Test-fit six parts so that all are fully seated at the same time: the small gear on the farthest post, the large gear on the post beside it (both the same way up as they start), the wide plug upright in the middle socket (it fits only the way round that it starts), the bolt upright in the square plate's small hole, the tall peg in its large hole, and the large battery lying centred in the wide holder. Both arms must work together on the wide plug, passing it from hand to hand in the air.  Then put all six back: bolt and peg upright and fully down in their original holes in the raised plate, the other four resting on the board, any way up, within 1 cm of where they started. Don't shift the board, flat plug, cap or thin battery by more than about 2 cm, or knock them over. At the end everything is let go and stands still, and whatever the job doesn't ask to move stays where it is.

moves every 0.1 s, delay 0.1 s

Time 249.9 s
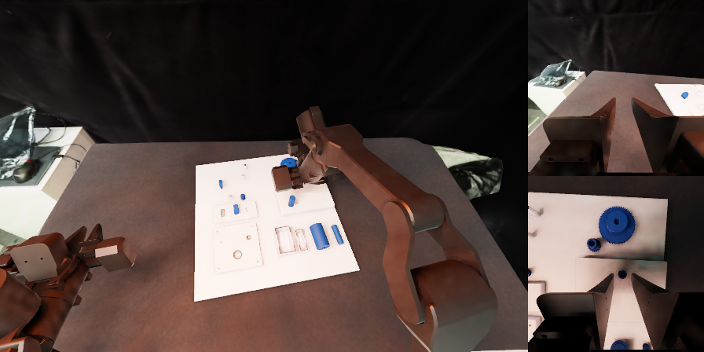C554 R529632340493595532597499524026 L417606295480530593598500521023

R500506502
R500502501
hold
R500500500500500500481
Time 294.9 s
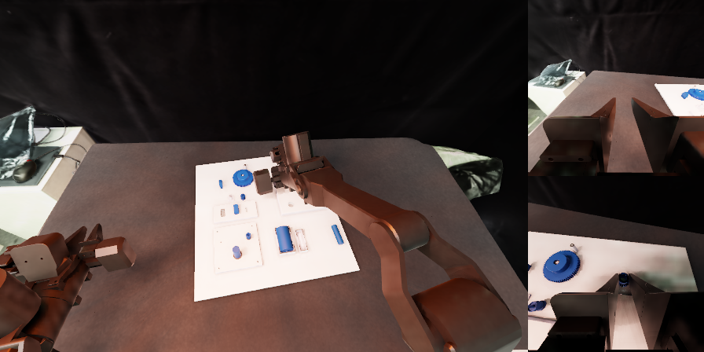C554 R513631351478571567595499532012 L417606295480530593598500521023

R462490510500491500500
R449488510500487500500
R447487507500486500500
R455489504501488500500
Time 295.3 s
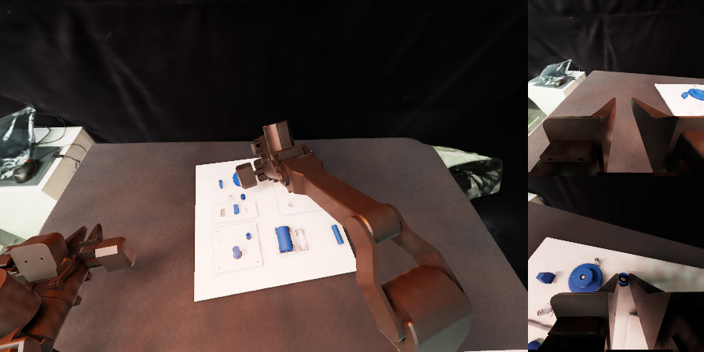C554 R496627354468571562589499547012 L417606295480530593598500521023

R470494501500493500500
R487498501
R498500501
hold
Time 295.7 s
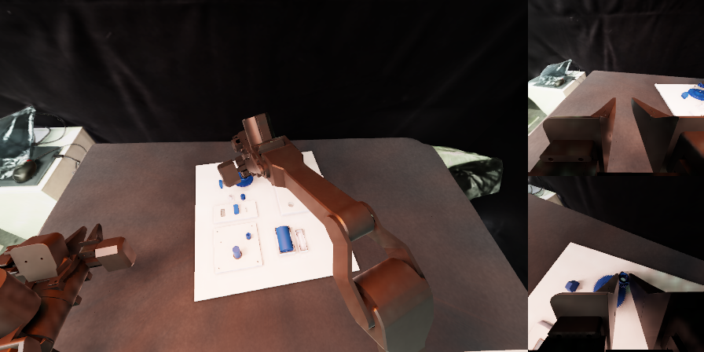C554 R488626355464571560585499552012 L417606295480530593598500521023

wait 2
R499501501
R497502503
R497501504501501500500
R497501505
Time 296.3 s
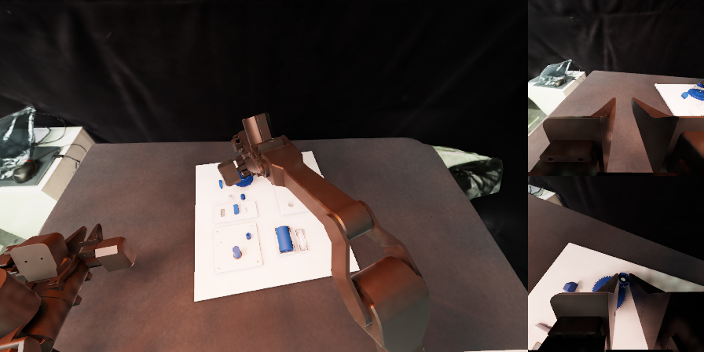C554 R488626356464571560585499552012 L417606295480530593598500521023

R498501503
R498500502
R498500503500501500500
R497500505500502501500
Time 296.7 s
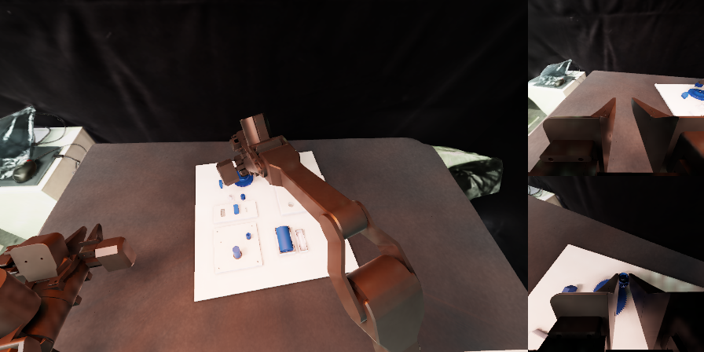C554 R487627357464571561586499551012 L417606295480530593598500521023

R497501504
R499500503
R500501502
hold
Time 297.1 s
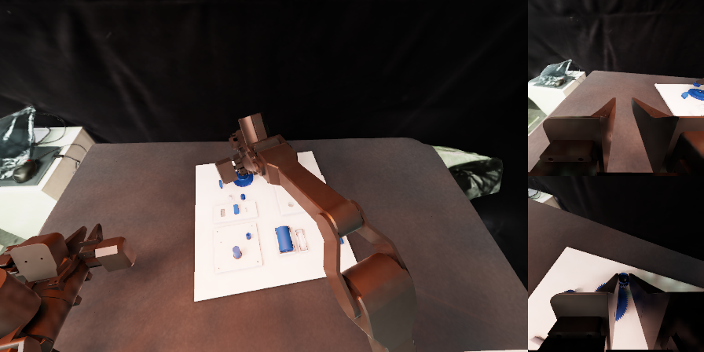C554 R486628358465571561587500550012 L417606295480530593598500521023

R500502500
R500502500
R500503500
R500503500
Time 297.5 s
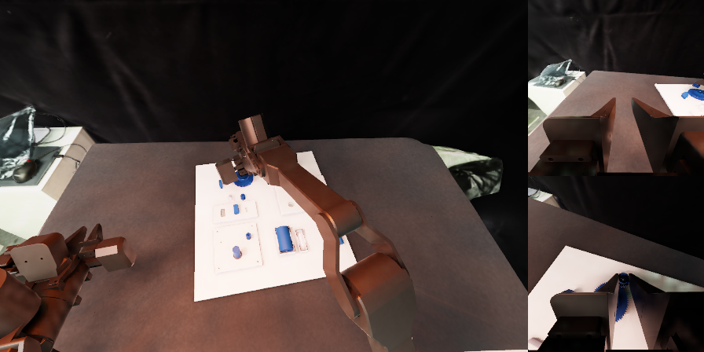C554 R486629358465571561587500550012 L417606295480530593598500521023

R500503500
hold
hold
hold
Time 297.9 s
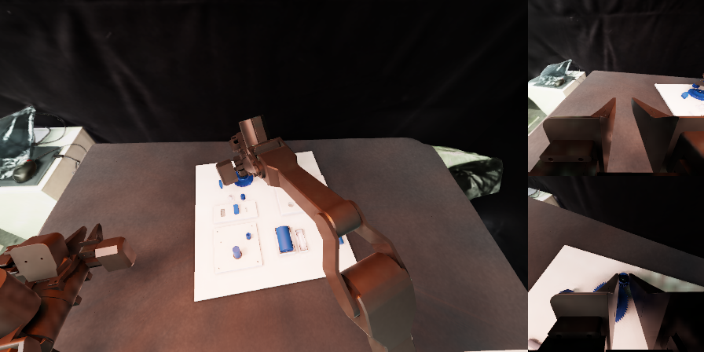C554 R486629358465571561587500550012 L417606295480530593598500521023

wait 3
R499504501
R499506501
R499506500
R500506500
R500506501
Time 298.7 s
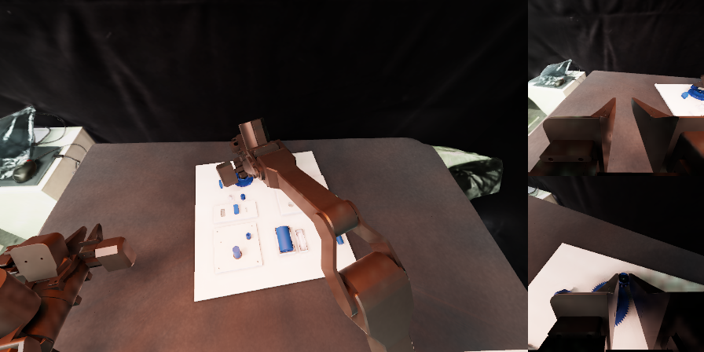C554 R486632358465571561587500550012 L417606295480530593598500521023

R500506501
R500504500
hold
R500501500500500499519
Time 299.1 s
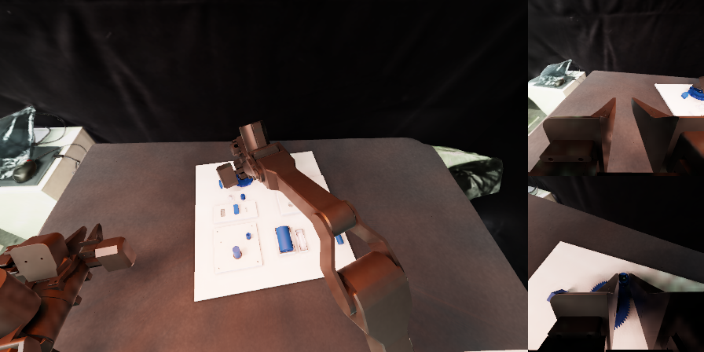C554 R486633358465570562587500550012 L417606295480530593598500521023

R500500500500500499518
R500501500500500500511
hold
hold
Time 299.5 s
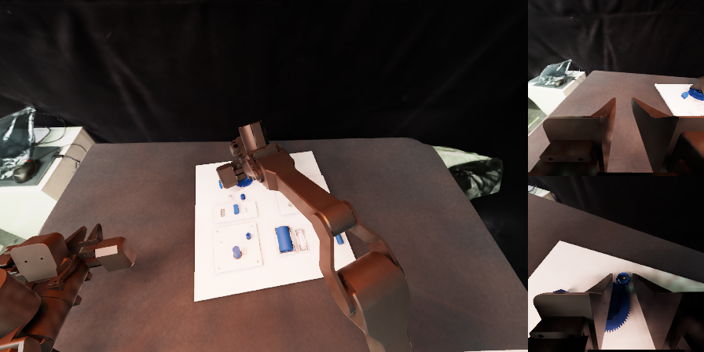C554 R486633358465571562587499550029 L417606295480530593598500521023

hold
hold
R500494500
R500489500
R500486500
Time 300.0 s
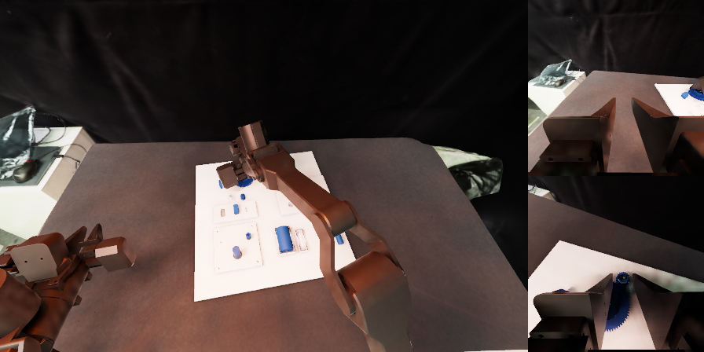C554 R486632358465571561587499550029 L417606295480530593598500521023

R500485500
R500491500
R500497500
hold
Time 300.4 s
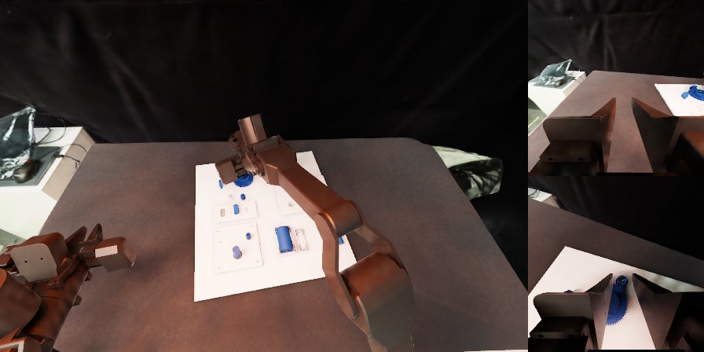C554 R486628358465571561587499550029 L417606295480530593598500521023

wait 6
R498499495498501500500
R493500480494505500500
R489501460490509499500
R488501443487512498500
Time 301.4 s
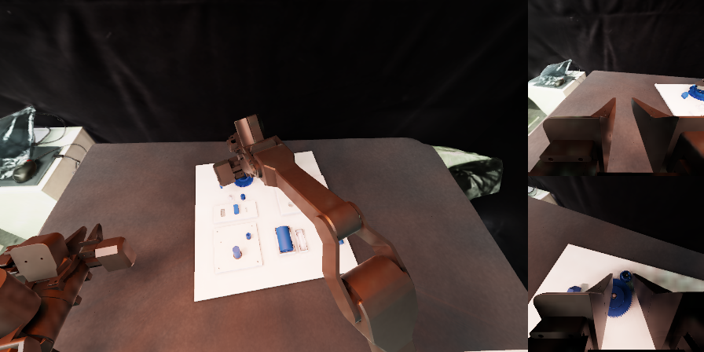C554 R484628350469575558590502544029 L417606295480530593598500521023

R493500434487514497500
R498499432489515496500
R503499436491514495500
R506499448493511495500
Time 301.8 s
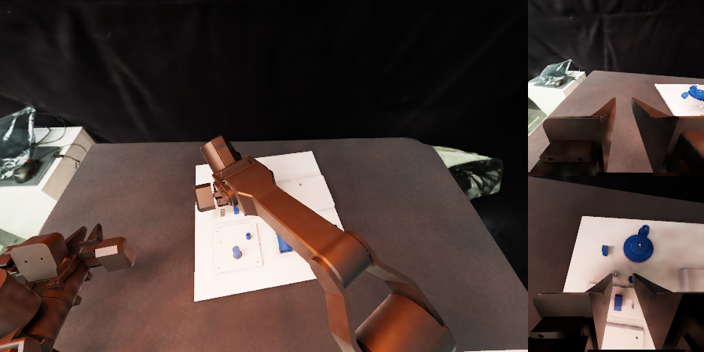C554 R482627324485585550597502526029 L417606295480530593598500521023

R507499468496508497500
R504500488499504499500
R501501498
hold
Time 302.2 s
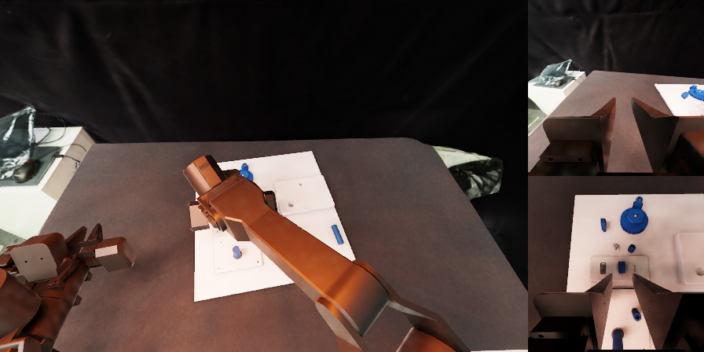C554 R484626316491587549598500519029 L417606295480530593598500521023

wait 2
R499504502
R499507504
R499510506
R499511507
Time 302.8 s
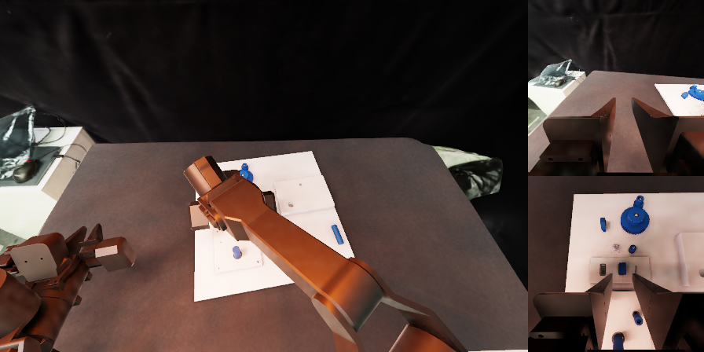C554 R483628317491587549598500519029 L417606295480530593598500521023

R498510506
R499509506
R499505503
R500505503
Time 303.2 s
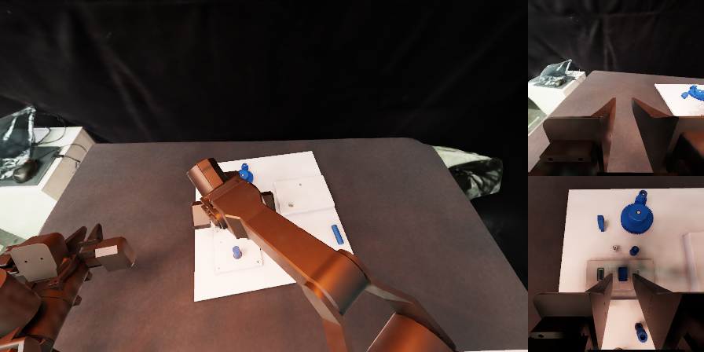C554 R483632319491587549598500519029 L417606295480530593598500521023

R500505503
R499504502
hold
R500500501500499500477
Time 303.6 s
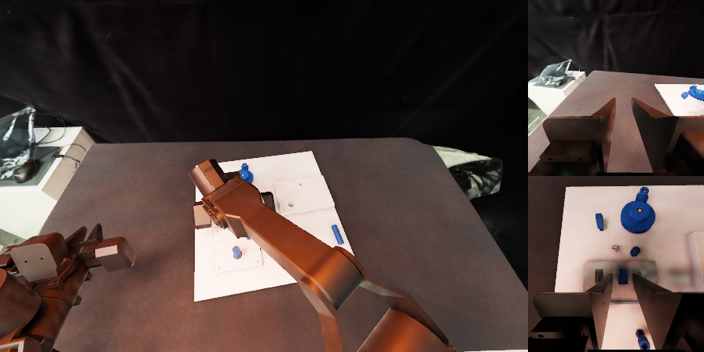C554 R483633320491587549598500519029 L417606295480530593598500521023

R500500500500499500477
R500500500500500500490
hold
hold
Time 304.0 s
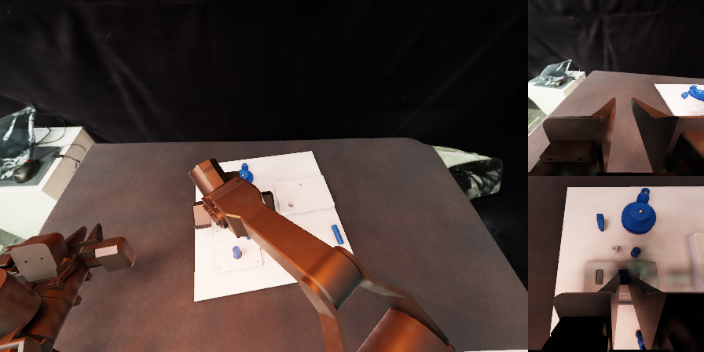C554 R483633320491587549598500519009 L417606295480530593598500521023

hold
R500496500
R500490500
R501487500
R500486500
R500487500
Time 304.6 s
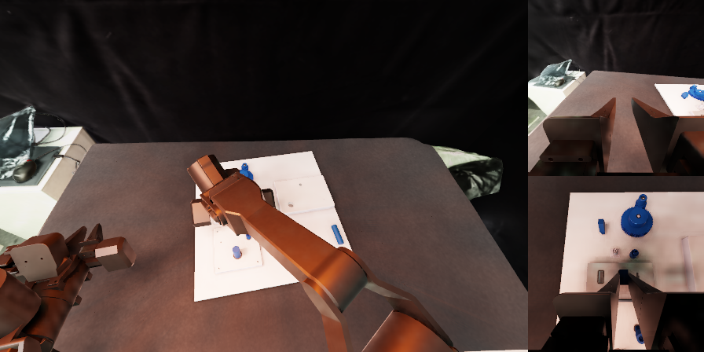C554 R483629320491587549598500519009 L417606295480530593598500521023

R500488500
R500492500
R500497500
hold
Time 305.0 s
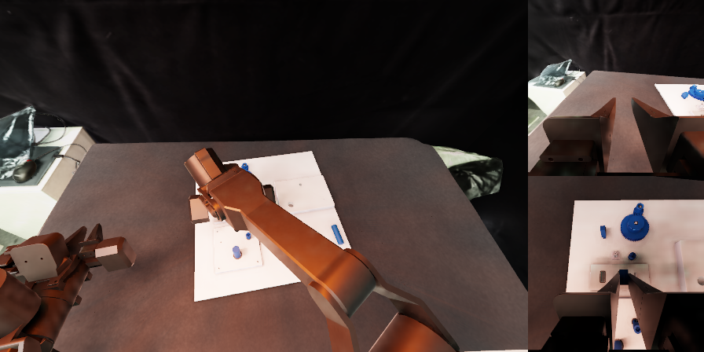C554 R483626320491587549598500519009 L417606295480530593598500521023

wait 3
R506500507
R521499524
R544499547499499499500
R566499562
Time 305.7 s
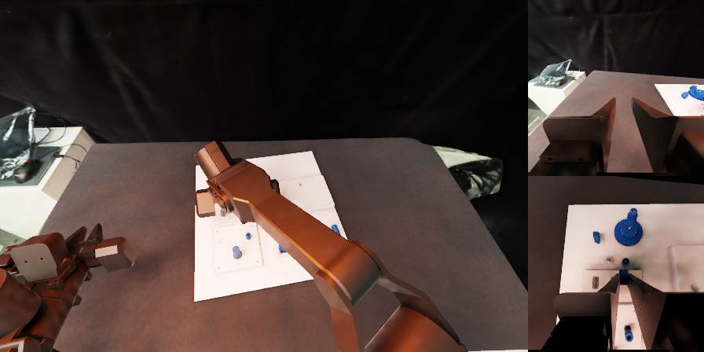C554 R491626329491587548598500519009 L417606295480530593598500521023

R583499566
R591499561500498499500
R590498550501498499500
R577498535
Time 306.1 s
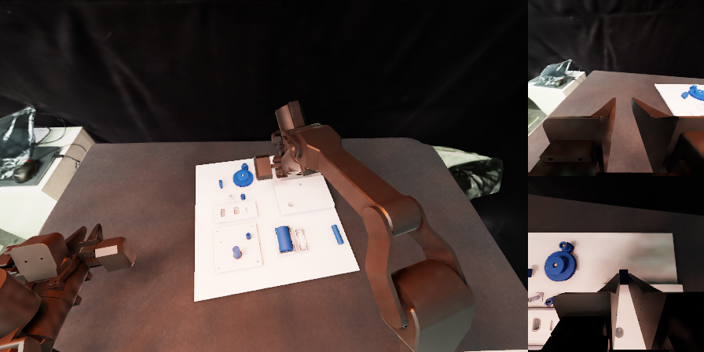C554 R527626353490587548598499522009 L417606295480530593598500521023

R549499520502499500500
R520500507
R502500501
hold
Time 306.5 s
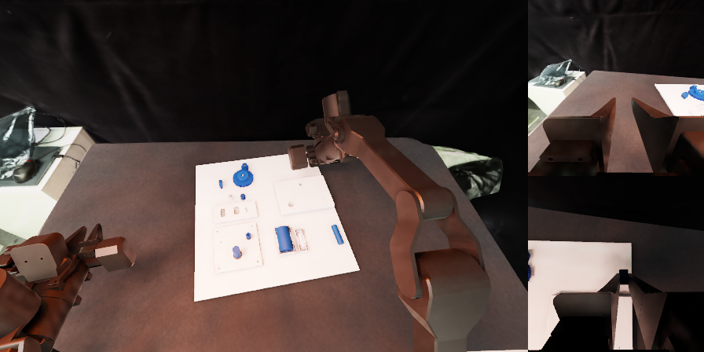C554 R539626357490587549597499522009 L417606295480530593598500521023

hold
hold
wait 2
R500506500
R500511501
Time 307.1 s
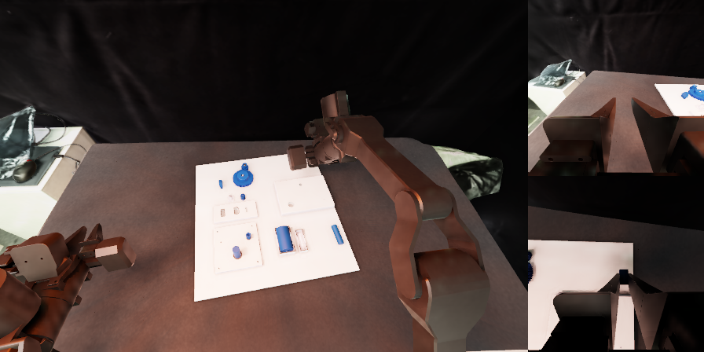C554 R538626358490587549597499522009 L417606295480530593598500521023

R500509500
R500509500
R500509500
R500510500
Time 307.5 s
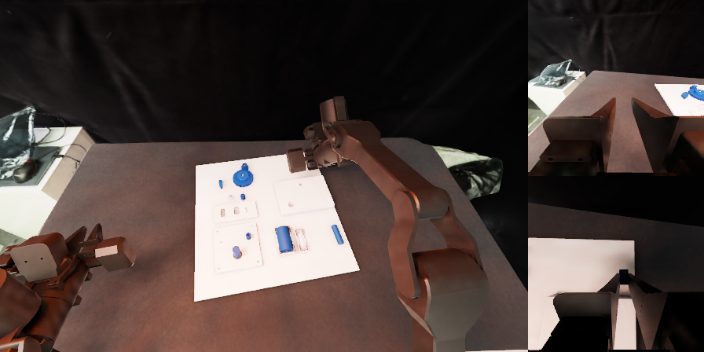C554 R538630358490586549597499522009 L417606295480530593598500521023

R500510499
R500509500
R500506500
R500502500
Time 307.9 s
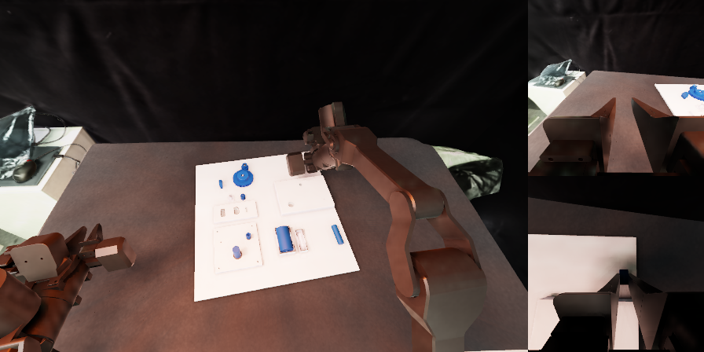C554 R538633358490587549597499522009 L417606295480530593598500521023

hold
R500500500499500500518
R500501500499500500518
R500500500500500500512
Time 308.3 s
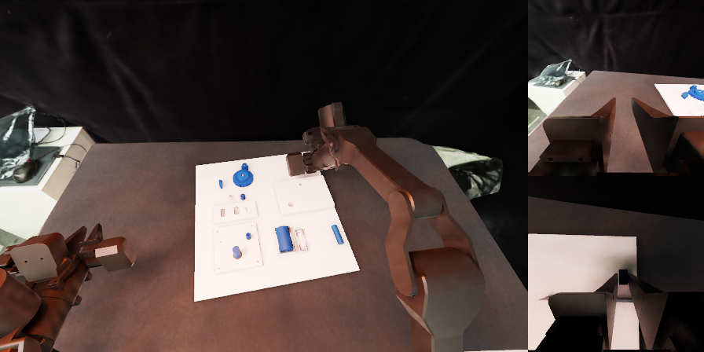C554 R538633358490587548597499522030 L417606295480530593598500521023

hold
hold
hold
hold
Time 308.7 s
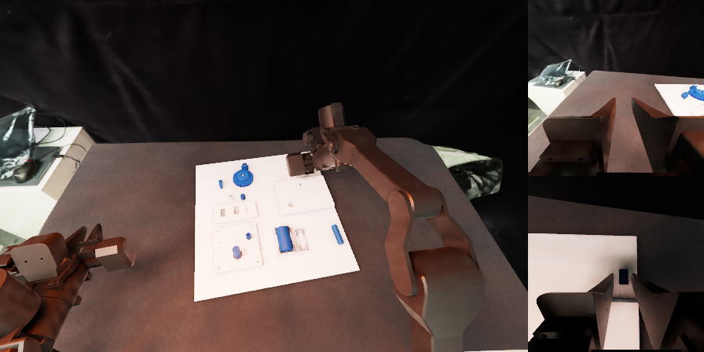C554 R538633358490587549597499522025 L417606295480530593598500521023

R500495500
R500491500
R500489500
R500489499
R500489499500500500507
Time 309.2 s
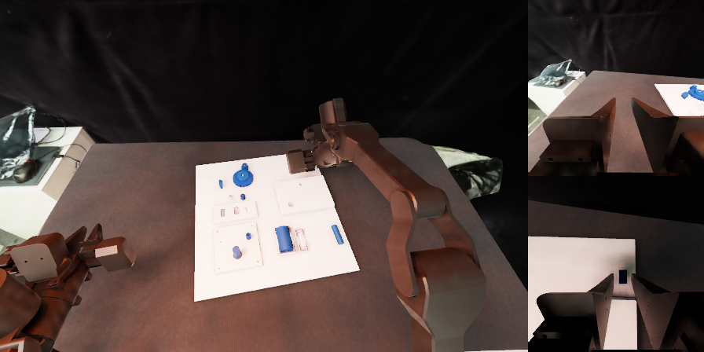C554 R538630358490587548597499522025 L417606295480530593598500521023

R500489500500500500507
R500493500
R500498500
hold
